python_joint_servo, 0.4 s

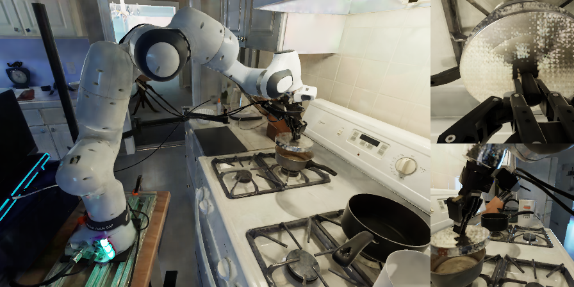R joints 9 20 16 -98 -13 138 20, 678 288 155, 33 8 -94, -26 97 0, 21. Camera 322 -502 532, 2 88 -47, 100 -2 1
arm.servo_j([0.163, 0.353, 0.284, -1.712, -0.228, 2.402, 0.351])
arm.gripper.move(0.021)

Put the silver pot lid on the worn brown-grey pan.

arm.servo_j([0.173, 0.410, 0.279, -1.675, -0.246, 2.423, 0.362])
arm.gripper.move(0.000)
